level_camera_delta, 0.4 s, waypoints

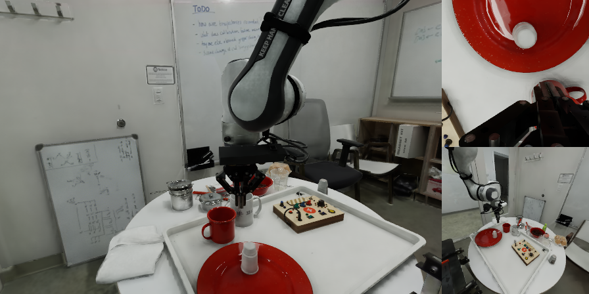R 40 277 500, -1 100 2, -100 -1 -8, 0. Camera 450, -1 25 97, 100 4 0

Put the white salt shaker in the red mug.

R512522476499501499543
